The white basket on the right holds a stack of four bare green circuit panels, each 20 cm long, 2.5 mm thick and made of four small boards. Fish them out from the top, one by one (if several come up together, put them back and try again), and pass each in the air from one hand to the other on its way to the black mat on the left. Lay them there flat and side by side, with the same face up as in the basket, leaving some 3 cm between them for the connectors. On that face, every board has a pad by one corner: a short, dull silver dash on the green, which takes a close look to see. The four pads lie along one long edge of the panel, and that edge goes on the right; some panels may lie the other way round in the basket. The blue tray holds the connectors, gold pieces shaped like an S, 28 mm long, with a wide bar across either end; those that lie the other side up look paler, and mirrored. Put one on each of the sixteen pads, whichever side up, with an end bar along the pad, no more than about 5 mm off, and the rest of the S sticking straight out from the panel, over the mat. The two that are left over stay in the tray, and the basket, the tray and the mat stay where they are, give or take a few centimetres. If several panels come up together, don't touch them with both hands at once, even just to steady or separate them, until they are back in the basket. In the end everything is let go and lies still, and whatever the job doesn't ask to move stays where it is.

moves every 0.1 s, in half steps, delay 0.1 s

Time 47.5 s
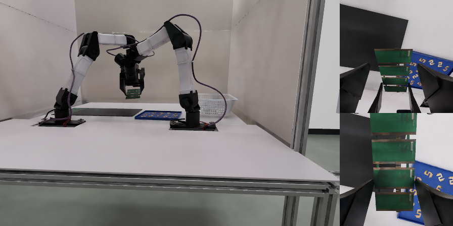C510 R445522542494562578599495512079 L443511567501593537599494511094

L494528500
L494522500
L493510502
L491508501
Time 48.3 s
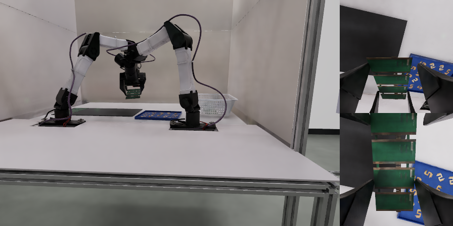C510 R445522542494562578599495512079 L444519568502594535599494510094

L487496500
L486492497
L486490497
L486490497
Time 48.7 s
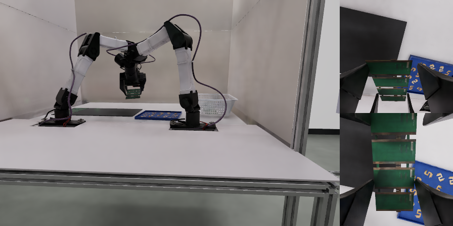C510 R445522542494562578599495512079 L444520568503594535599493511094

L485490495
L487490495
L491488497
L496490499
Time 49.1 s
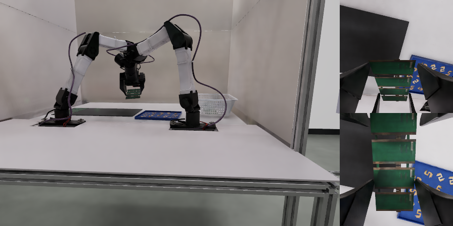C510 R445522542494562578599495512079 L443520568502594535599493511094

hold
L501504498
L500506500
L500504500
L500504500
L500504500
L500504500
L500504500
L500504500
L501504498
L500504500
L500504500
L500504500
L500504500
L500504500
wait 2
L500504500
L497506501
L497504501
L497504501
L497504501
L499504502
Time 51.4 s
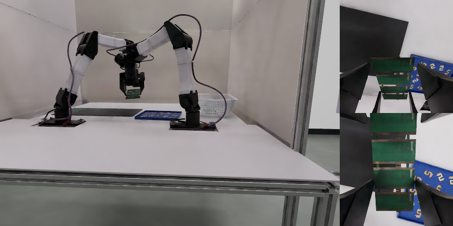C510 R445522541493562578599495513079 L443518568503593536599492511094

L499504502
L500504500
L500504500
L500504500
L500504500
L500504500
L500504500
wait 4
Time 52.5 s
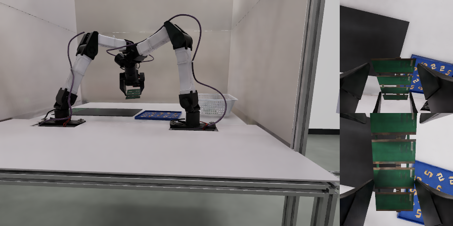C510 R445522541493562578599495513079 L442519568503593536599493511094

hold
L502500501501500498460
L502500501501500498460
L500500500501498498460
L500498500503498499460
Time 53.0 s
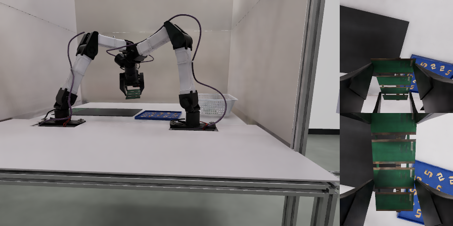C510 R445522541493562578599495513079 L442519568503593535599493511078

L499496502502498501460
R499496502 L499494502502498501460
R499496502 L499492502
R499496502 L499492502
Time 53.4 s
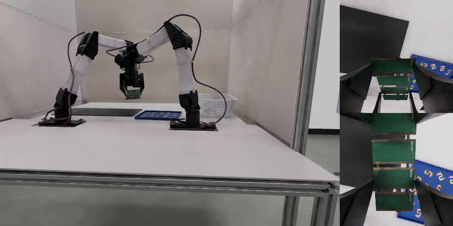C510 R446523541494563578599495513079 L443520568503594535599492511078

R497496501 L499492502
R497496501 L499492502
R499496502 L499492502
R499496502 L499492502
R499496502 L499494502
L499494502
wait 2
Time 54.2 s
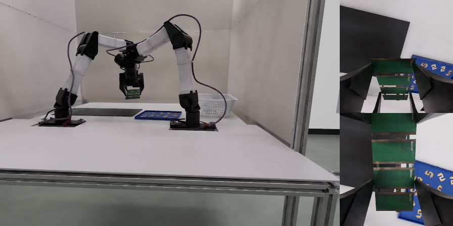C510 R445522542493562578599495513079 L442519568502593536599493511078

hold
hold
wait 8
R503500499498500499516
R503500499498500499516
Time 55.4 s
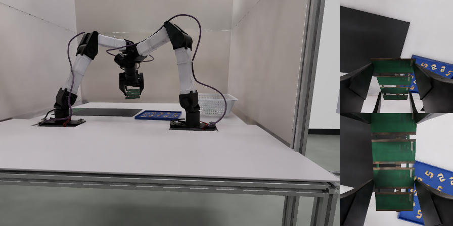C510 R445522542493562578599495513079 L442519568502593536599493512079

R501500498497500501514
R492498499 L501504498
R487496502502498507500 L499506497
R486494504502498507500 L499506497
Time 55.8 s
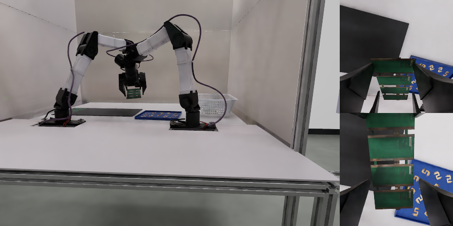C510 R447523541495563577599492512094 L442518568502593537599492514079

R488494504502498507500 L499506497
R492484493502500507500 L501506496
R496476482502500505500 L499506497
R526466475499502504500 L486512504
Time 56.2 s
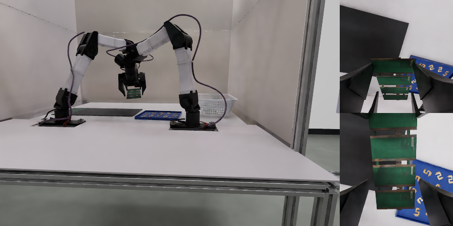C510 R446523541494563577599493513094 L442518568503593536599492513079

R554458473497504503500 L471518511
R584464490492508504500 L448526516497504501490
R601486502489508500500 L430522524498504499490
R612512514485510495500 L422512528501506498490
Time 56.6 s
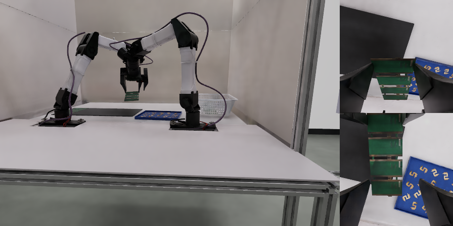C510 R451515538491562578599499513094 L438524569501594533599495512079

R610524518482508491500 L422498528503510497490
R603524513482504491500 L424494524502512494490
R600518512482502491500 L423500519501514496490
R600516512484500492500 L419504518499516497490
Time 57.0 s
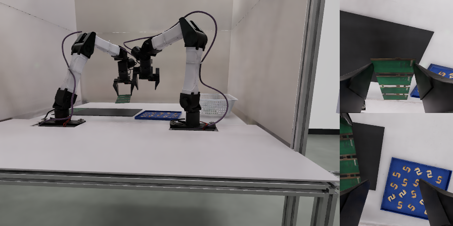C510 R467515543496567574600500505094 L425528573501595530599496511079

R598518511481498493500 L418508516498516499490
R596522511481498493500 L420506516496518499490
R595522508481498493500 L420506516496518499490
R594522505483496494500 L418506516496518499490
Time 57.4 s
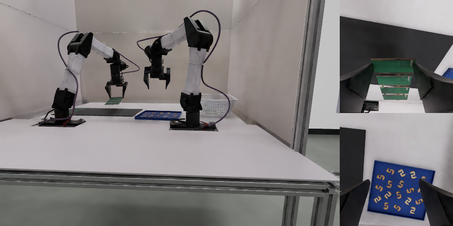C510 R482514548499571571600501500094 L412532576501596526600497506079

R592522503482496496500 L419510512496518501490
R593522501482496496500 L418516509494518500490
R591520500484494497500 L420518510494518500490
R590524498484494497500 L420524510491518501490
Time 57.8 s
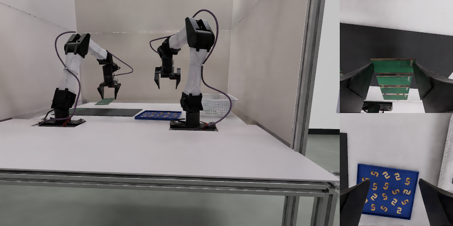C510 R497514551502574567600501497094 L399534579502597524600498501079

R589524495484492497500 L422536511491518501490
R588522497484492497500 L425548509489516502490
R586522496485492499500 L429556509489516502490
R585520498485492499500 L440556507489514500490
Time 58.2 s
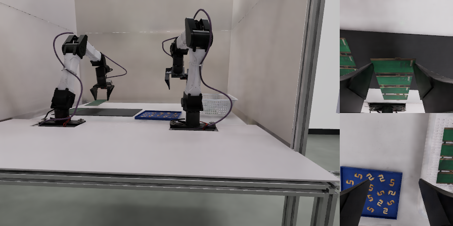C510 R512515553504577564600500494094 L386538582502598521600499495079

R583520500487492500500 L453554502492512499490
R582518503487492500500 L463552502492512499490
R581516510487492502500 L477546498494508498490
R582514514487492502500 L488542498494506498490
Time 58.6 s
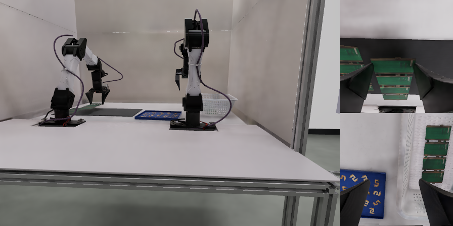C510 R527517553506579560600499492094 L378544584502598518600500491079

R582510514489492502500 L496538494494504498490
R580510513489492502500 L500530494
R581512512489492502500 L500528494
R583512512490492503500 L501524492
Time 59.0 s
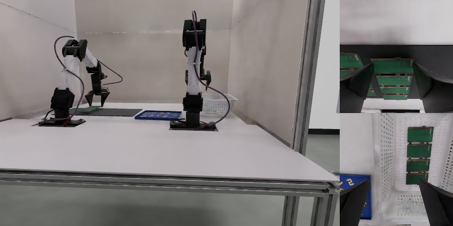C510 R542518556507582557599499490094 L377548584502598518599500489079

R583520512490494505500 L501520490
R581526510490494505500 L501518490
R566526511490494505500 L500516487495500496490
R542542506490492505500 L500516487494500498490
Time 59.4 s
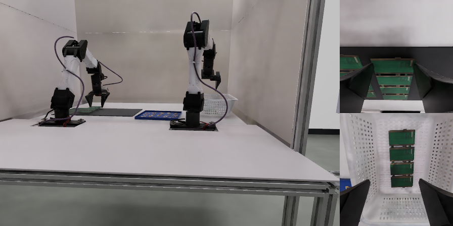C510 R557519558508584554599499488094 L377549585502598518599500489079

R522550504492492504500 L500516487494500498490
R509554503494494504500 L500512489
R508554503496496505500 L500508494
R508554501496498505500 L499504496
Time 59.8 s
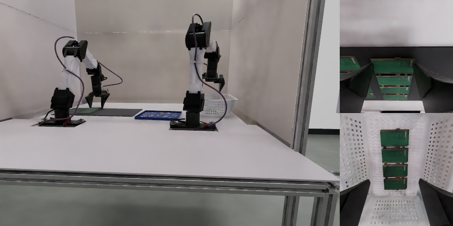C510 R561524558507585551599499489094 L377550584503599516599499488079

R506552500496498505500
R502546501
R499544502
R500542500
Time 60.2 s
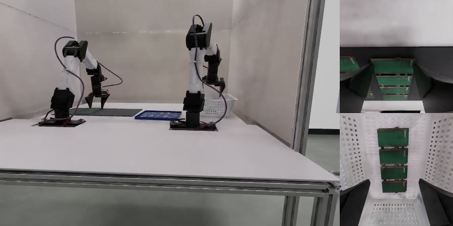C510 R562528558507586551599499489094 L377551583503599516599499489079

R498544499
R498542499496498505500
R498536499496498505500
R498530499
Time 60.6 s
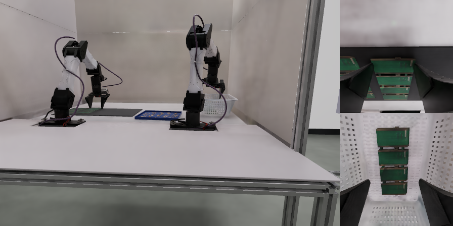C510 R562531558507586551599499489094 L377551583503599516599499489079

R499526497
R497526497
R498524495
R497516497
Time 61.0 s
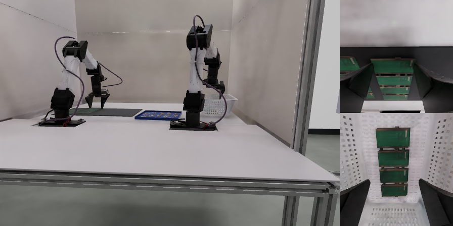C510 R562533559506586550599499490094 L377551583503599516599499489079

R501504498
hold
hold
hold
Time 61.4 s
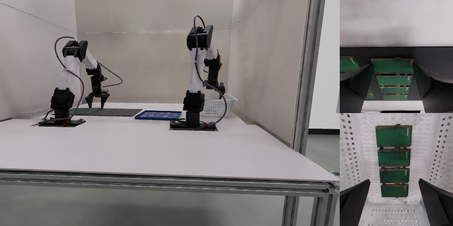C510 R562534558504587549600501490094 L377551583503599516599499489079

hold
hold
R496512492507500498500 L499500502500500500517
R495524485513500498500 L499500502500500500517
R491546471523502495500 L499500502500500500516
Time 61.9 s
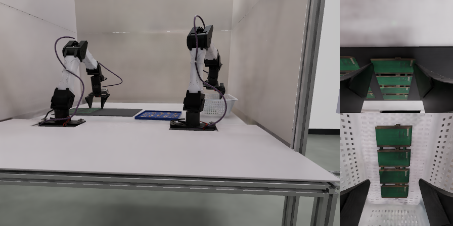C510 R561537557504587549600501490094 L377551583503599516599499489086

R495546473534502493500
R503520492538502490500
R510506514536502489500 L499490502
R515496531532500488500 L499480502
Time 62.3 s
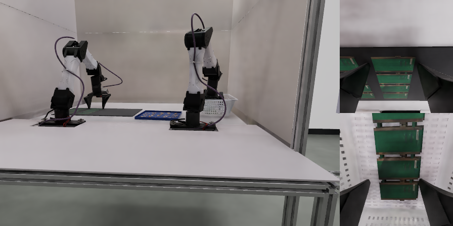C510 R558548548504584554599503489094 L377551583503599515599499489094

R512498527524500492500 L504458495507500498500
R509498518517500495500 L510438489513500498500
R507496515511500498500 L521424469527500497500
R503496510507500498500 L532412452537500496500
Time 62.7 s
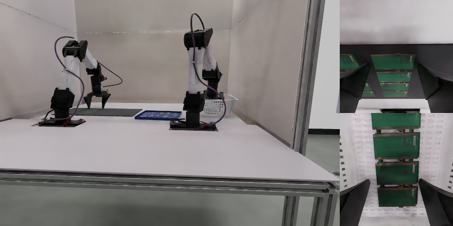C510 R560549550507578562599500489094 L377549581503599515599498489094

R502498507 L533420454537498496500
R501500504 L538428475542498496500
L534446489540496495500
L527464484533496497500
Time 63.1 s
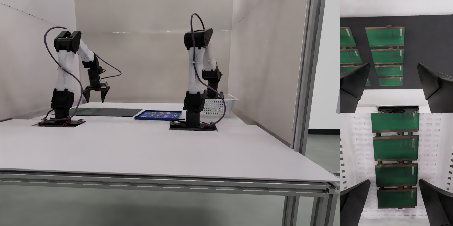C510 R560549551507577563599500489094 L381539572505596528599498487094

L521462488530496498500
L520460498529496497500
L516466503526496499500
L513472500522494499500
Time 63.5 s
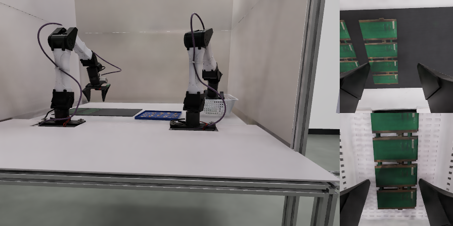C510 R560549551507577564599500489094 L384536568507593536599497487094

L511476500521496501500
L511474498519496500500
L511472498522496499500
L511472500522496499500
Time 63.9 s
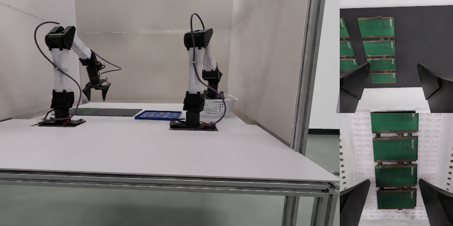C510 R560549552507576564599500489094 L385535566508591540599498487094

L508476503517496500500
L506480508515496501500
L505484510513496500500
L505484510513496500500
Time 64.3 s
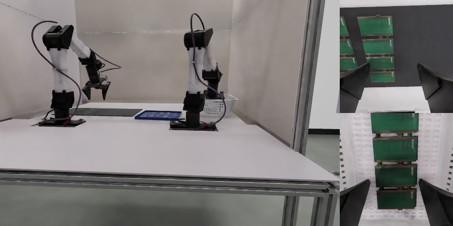C510 R560549552507577564599500489094 L385533565508590543599498487094

L505484510513496500500
L505484510513496500500
L503486510511496500500
L500490506508496501500
L499496504
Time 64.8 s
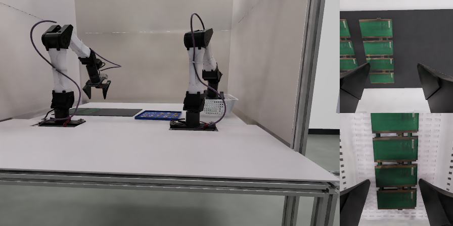C510 R560549551507577564599500489094 L386532566507588547599498488094

hold
hold
hold
hold
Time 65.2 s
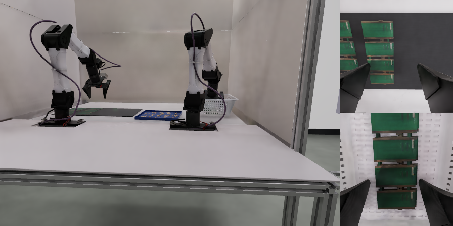C510 R560549551507577564599500489094 L386531566506587549599499489094

R500500500500500500495
R500500500500500500495
R500500500500500500490
R500500500500500500490
R500500500500500500490
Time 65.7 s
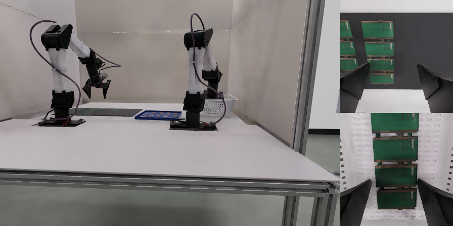C510 R560549551507577564599500489086 L386531566506587549599499489094

R500500500500500500490
R500500500500500500490
R500500500500500500490
R500500500500500500495
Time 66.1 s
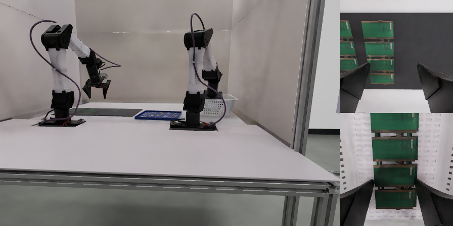C510 R560549551507577564599500489078 L386531566506587549599499489094

R500500500500500500495
R500488500500500500495
R500476500500500500505
R500452500
R500430500
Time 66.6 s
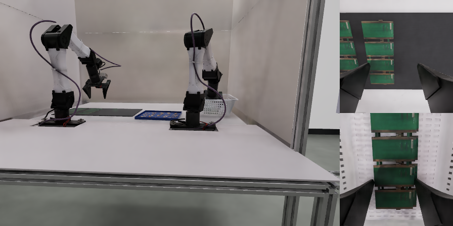C510 R560549551507577564599500489078 L386531566506587549599499489094

R500420500
R502418505
R501440503
R500460500
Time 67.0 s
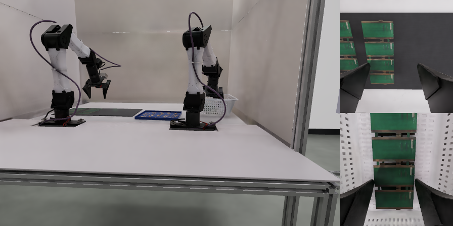C510 R560541552507577563599500489078 L386531566506587549599499489094

R500472500
R503470503
R504468508505500498500
R505468510508500496500
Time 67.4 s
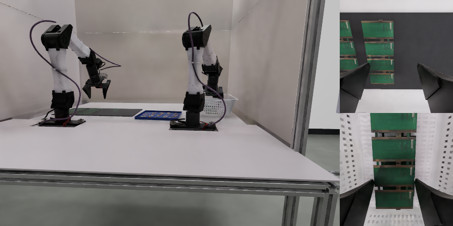C510 R559541550506579562599501489078 L386531566506587548599499489094

R505468510508500496500
R504478508505500498500
R502488505
hold
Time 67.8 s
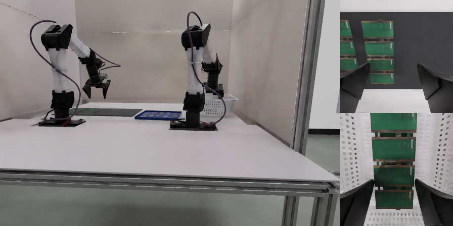C510 R560537552507576564599500489078 L386531566506587548599499489094

R499506497
R499508497
R499506497
R499506497
R499506497
R499506497
R499506497
R501506498
R499506497
R501506498
R499506497
R499506497
R499506497
R499506497
R499506497
R496486499 L515494501
R492468497500500500500 L532488501498498499500
R488438498503498499500 L555480500496494499500
